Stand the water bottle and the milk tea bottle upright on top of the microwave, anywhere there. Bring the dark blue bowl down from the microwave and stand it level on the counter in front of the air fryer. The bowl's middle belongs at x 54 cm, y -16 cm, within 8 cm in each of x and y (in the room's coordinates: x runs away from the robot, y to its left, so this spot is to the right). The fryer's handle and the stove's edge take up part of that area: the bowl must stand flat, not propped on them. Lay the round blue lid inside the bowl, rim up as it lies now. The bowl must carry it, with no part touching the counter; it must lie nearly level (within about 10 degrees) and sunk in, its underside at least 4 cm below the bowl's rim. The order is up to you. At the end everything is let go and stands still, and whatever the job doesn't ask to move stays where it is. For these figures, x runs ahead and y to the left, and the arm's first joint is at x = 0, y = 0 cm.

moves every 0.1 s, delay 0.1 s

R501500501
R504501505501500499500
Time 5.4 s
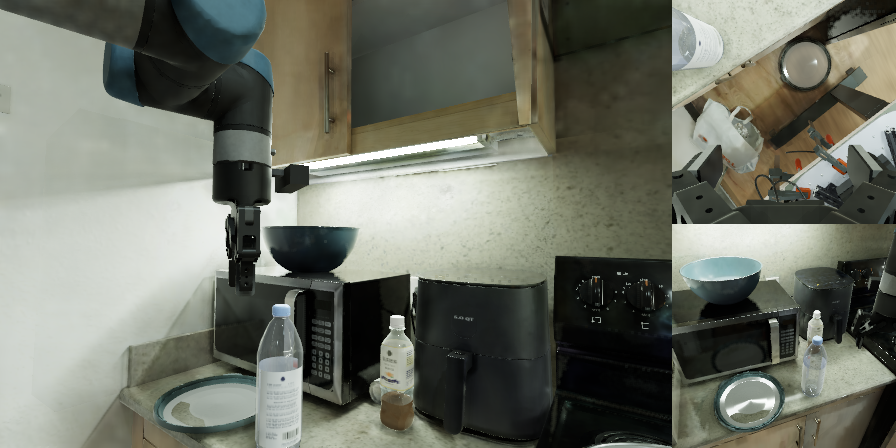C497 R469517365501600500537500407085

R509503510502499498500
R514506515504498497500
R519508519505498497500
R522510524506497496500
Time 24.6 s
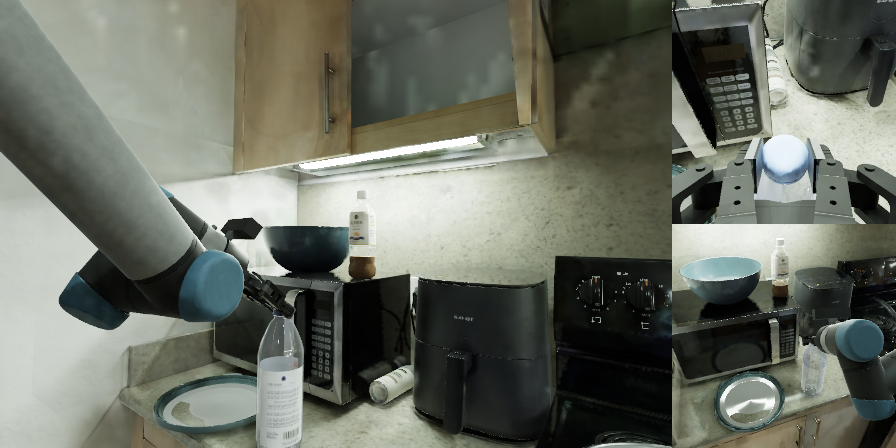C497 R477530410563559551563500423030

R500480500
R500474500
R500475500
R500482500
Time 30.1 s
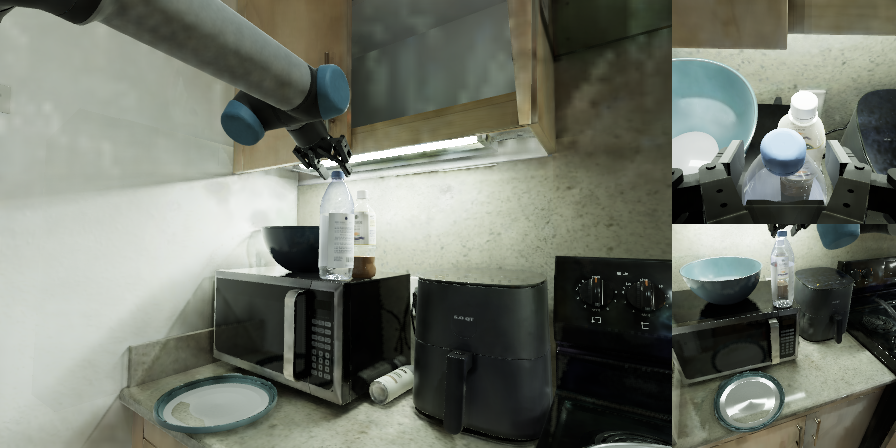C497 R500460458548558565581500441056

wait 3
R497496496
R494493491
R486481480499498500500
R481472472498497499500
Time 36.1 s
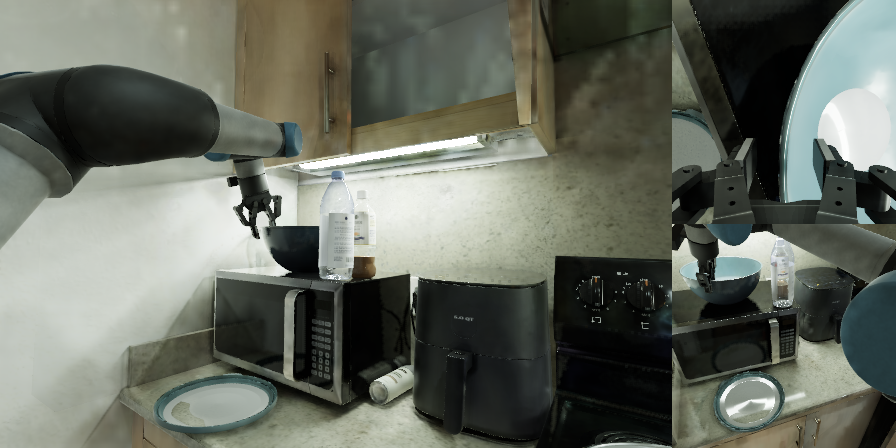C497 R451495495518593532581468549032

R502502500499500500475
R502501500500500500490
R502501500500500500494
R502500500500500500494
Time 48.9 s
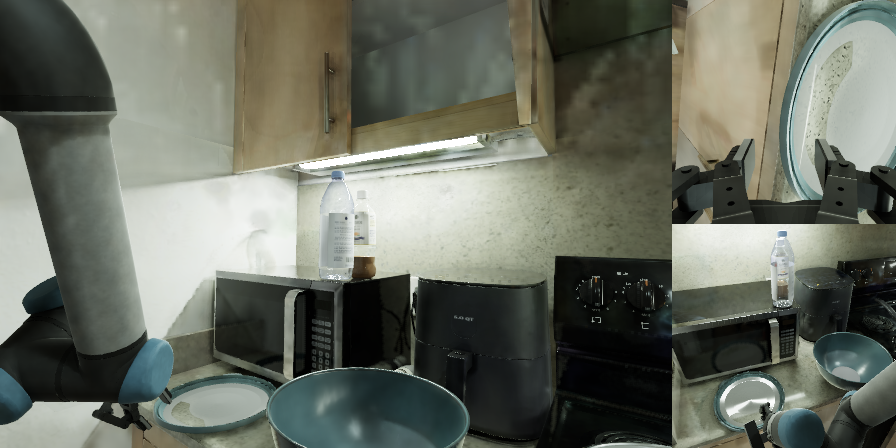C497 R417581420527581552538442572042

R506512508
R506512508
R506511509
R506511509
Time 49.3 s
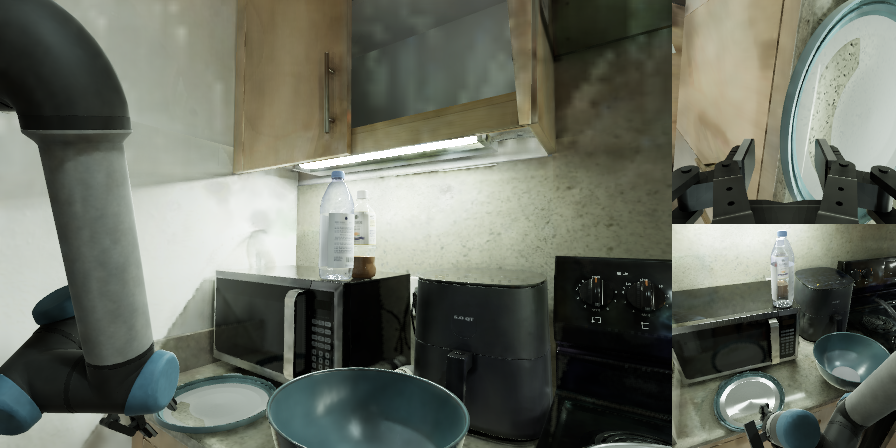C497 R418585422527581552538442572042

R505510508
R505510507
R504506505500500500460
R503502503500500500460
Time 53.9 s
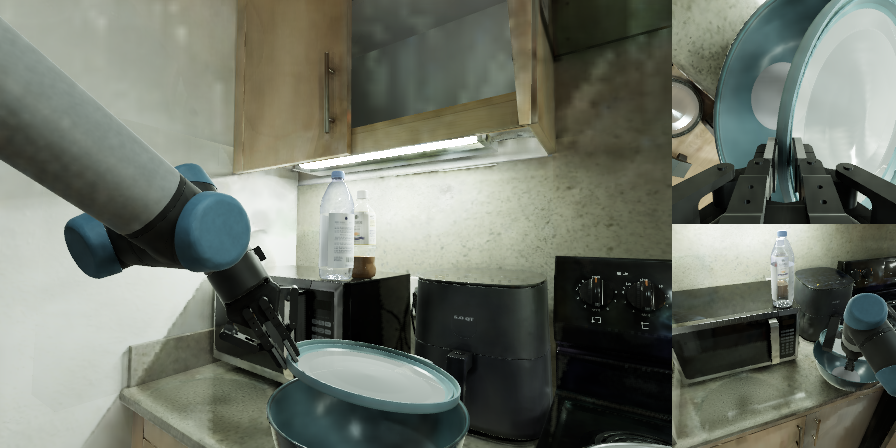C497 R483542381552585509584447513010

hold
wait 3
R501504500
R501509500
R501514500
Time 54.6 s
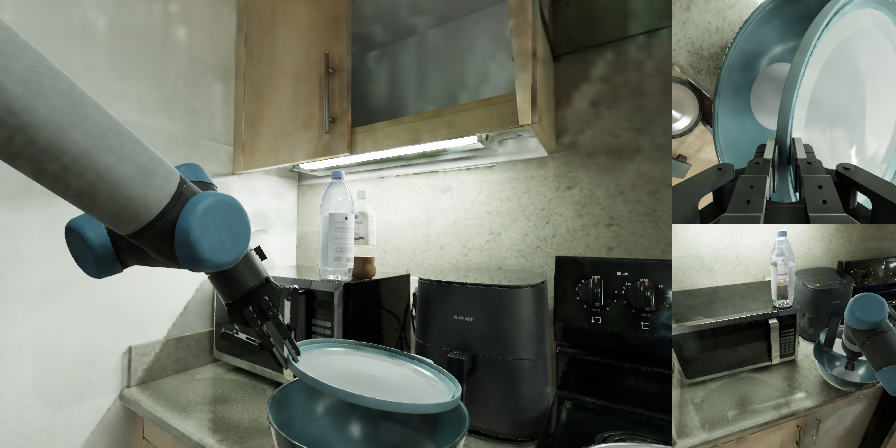C497 R483543381552585509584447513010

R500516500
R500512500
R500513500
R500514500
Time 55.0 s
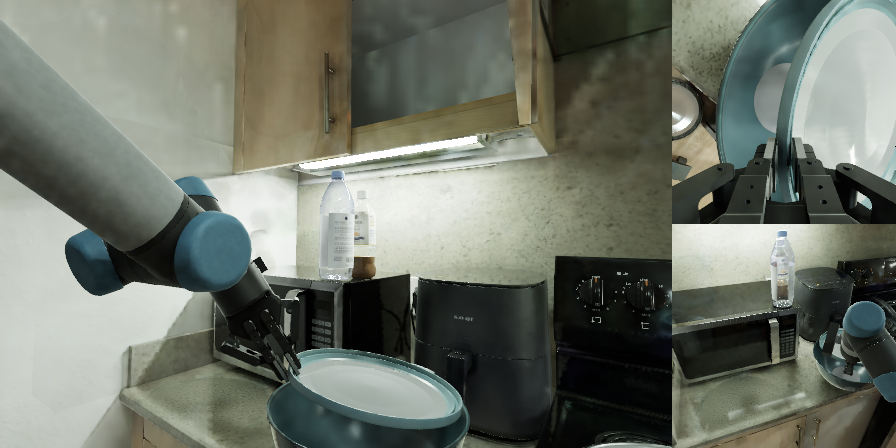C497 R483547382552585509584447513010

R499518500
R499518499
R499513499
R499512499
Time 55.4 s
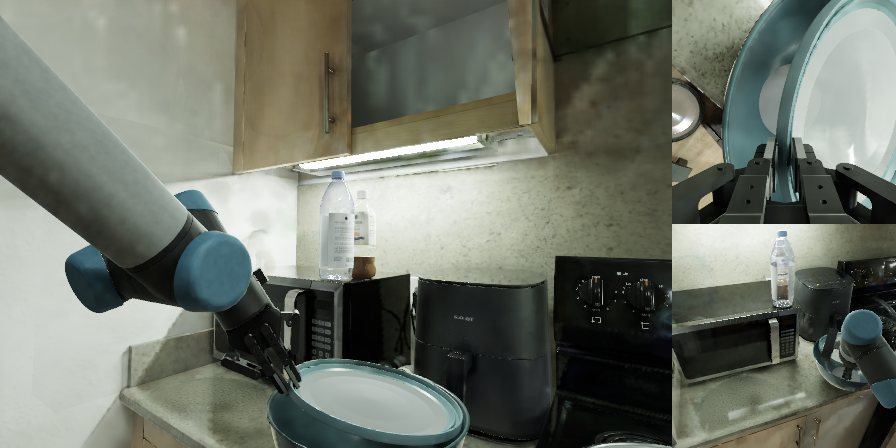C497 R483552382552585509584447513010

R500513500
R499514500
R499511500
R499506499499500502514
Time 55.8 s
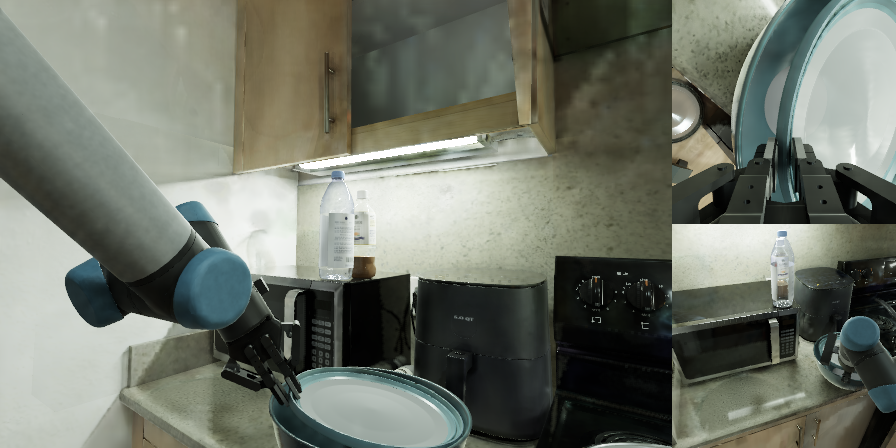C497 R484556382553585509584447513010

R500505499499500504500
R501504499497500511505
R501504500497499516495
R501503501496499520492
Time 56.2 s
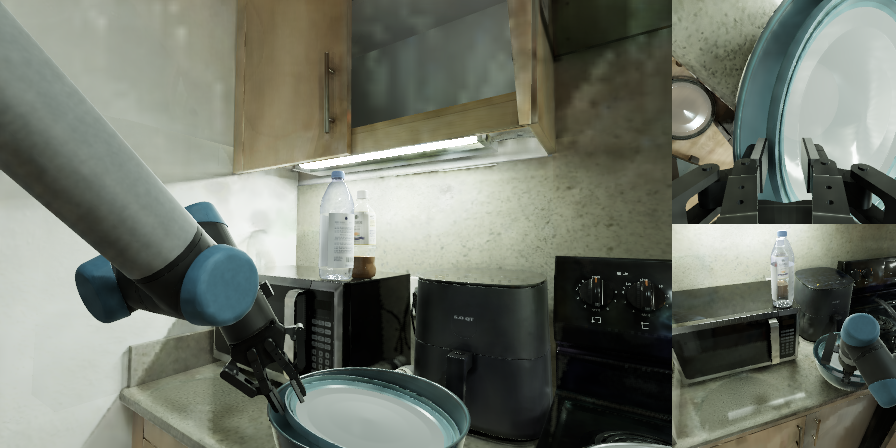C497 R484558381545589507588454514020

R501504501496500520500
R501503501496500520500
R501503500496500520500
R501503500496500521500
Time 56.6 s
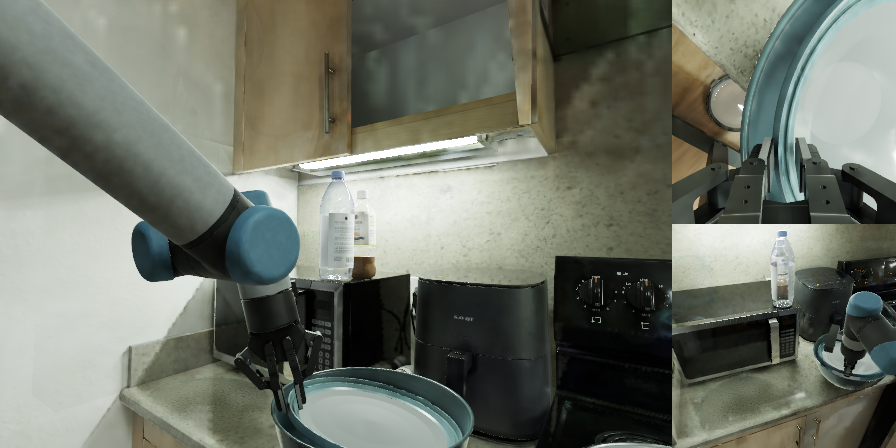C497 R484559382521598503597479515016

R502503501496500521500
R502504501496500521506
R502505501496500521506
R502505501496500521507
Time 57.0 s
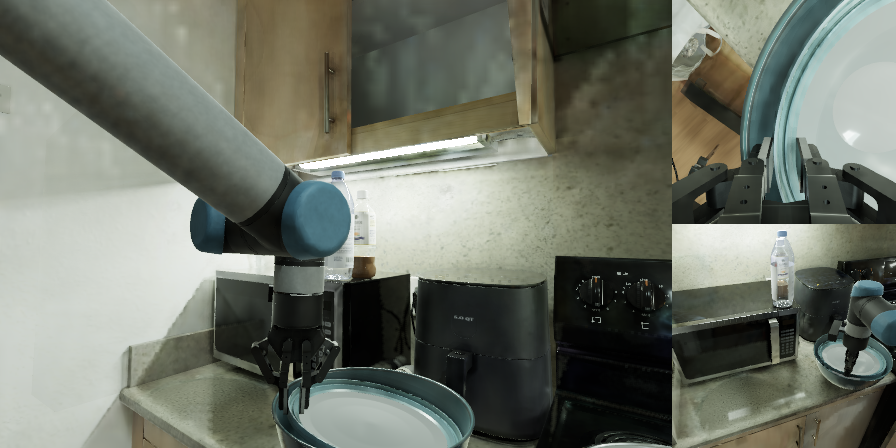C497 R485560382494600498599506516019

R502505501496500521500
R502498501498500513500
R503491501499500506500
R502475500500500498514
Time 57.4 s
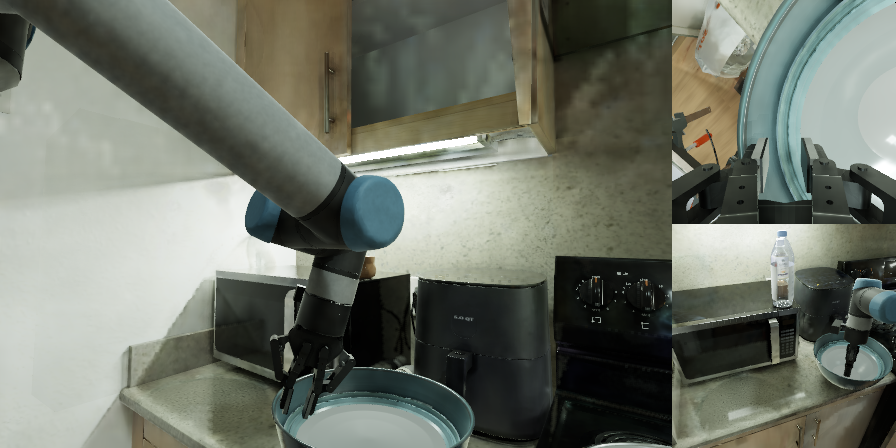C497 R485560382473596494595527515024

R503463500501500495514
R500454500502500491535
R498453501502499490523
R497465501502499492529
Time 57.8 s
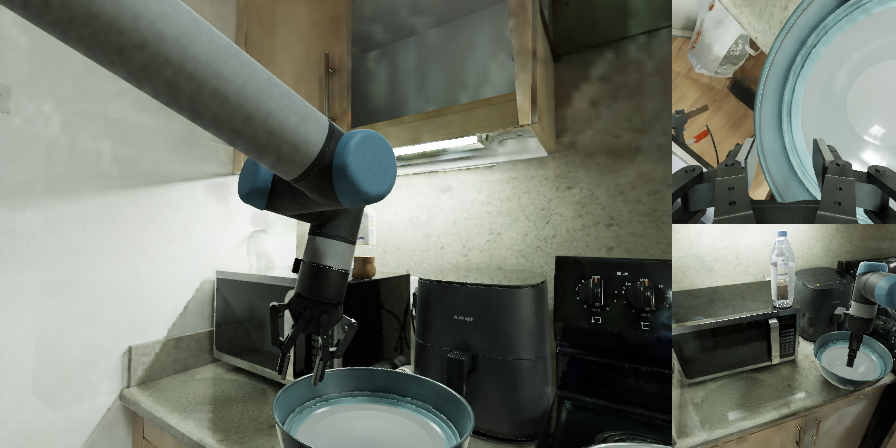C497 R486547382480598496597520515045

R498476501501500495516
R498490500501500498507
R498495500
R499500500
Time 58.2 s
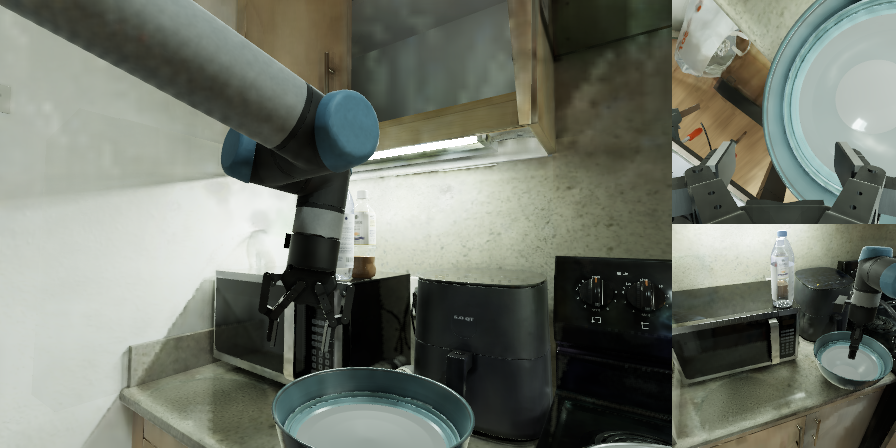C497 R486539382486599497598514515068

hold
hold
hold
hold
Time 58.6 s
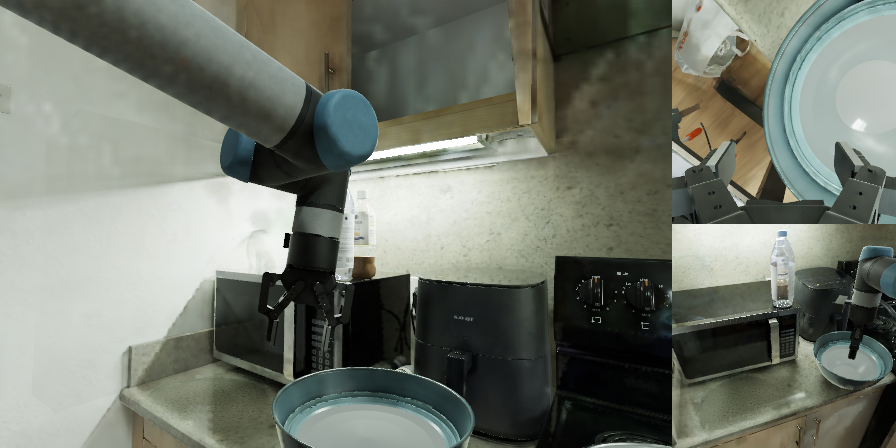C497 R486538382486599497598514516068

hold
hold
hold
hold
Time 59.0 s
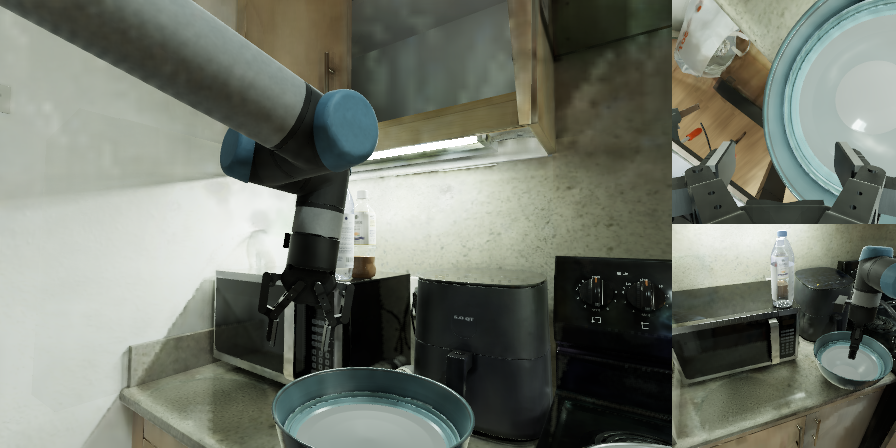C497 R486539382486599497598514516068

hold
hold
hold
hold
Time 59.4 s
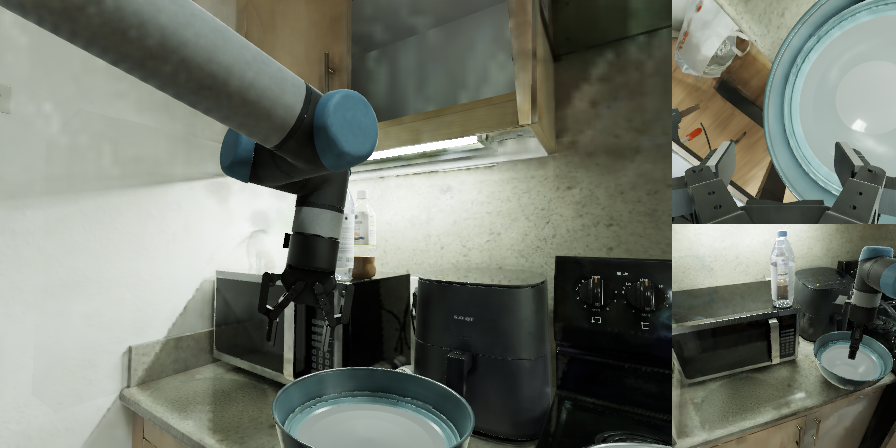C497 R486539382486599497598514516068

done
